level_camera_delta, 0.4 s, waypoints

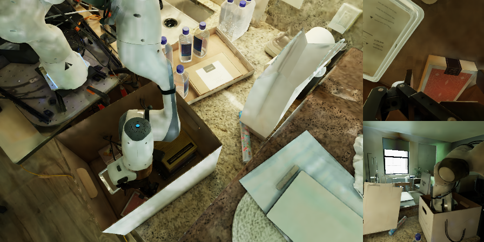R -158 858 137, -12 93 -36, 96 1 -28, 85. Camera 883, 0 89 46, 100 1 0

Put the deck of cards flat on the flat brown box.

R504510492500498499501
